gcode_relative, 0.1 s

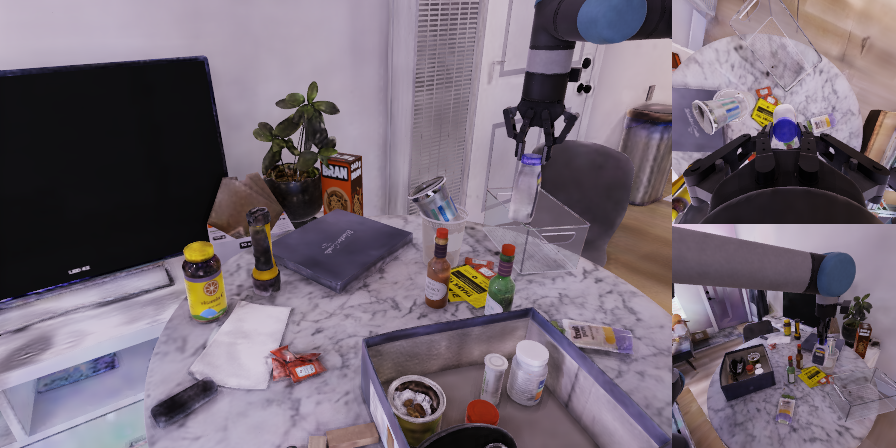R 605 -247 317, 0 0 -100, -99 -17 0, 36. Camera 265 604 582, 66 -60 -44, -69 -73 -3

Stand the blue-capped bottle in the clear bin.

G91 G1 X-2.4 Y-23.3 Z-6.6 A-0.1 B0.1 C-1.7 S0.3
